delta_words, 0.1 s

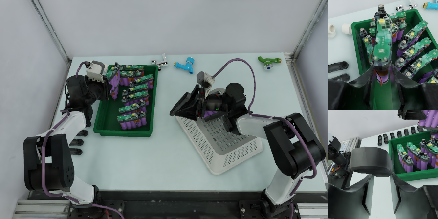R 8 747 478, -100 -5 5, 4 25 97, 26. L -275 788 633, 29 31 90, 95 2 -32, 21. Camera 963, -5 84 54, 100 6 0

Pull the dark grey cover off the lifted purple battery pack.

R left 18 down 17 away 11 tipaway 14 ccw 7 tipright 3 close 26 L right 5 up 23 away 3 tipaway 1 cw 1 tipright 2 close 21
